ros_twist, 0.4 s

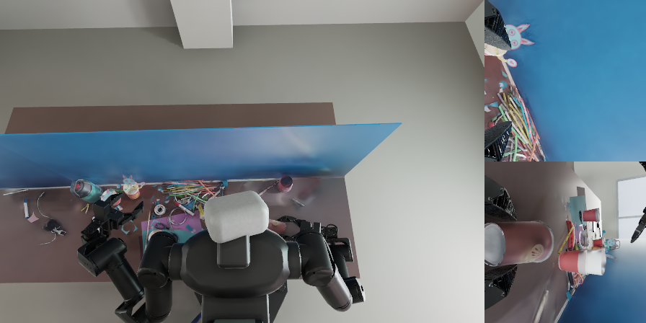R 160 -187 29, 17 95 -27, 99 -17 0, 62. L 273 450 239, 77 -29 -57, -37 -93 -2, 92. Camera -16 -28 1380, 36 0 -93, -1 -100 -1

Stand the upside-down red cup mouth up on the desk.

right_twist: {linear: {x: 0.002, y: 0.002, z: 0.003}, angular: {x: -0.63, y: 0.13, z: 0.00}}
right_gripper: {position: 0.073}
left_twist: {linear: {x: 0.000, y: 0.000, z: 0.000}, angular: {x: 0.00, y: 0.00, z: 0.00}}
left_gripper: {position: 0.092}
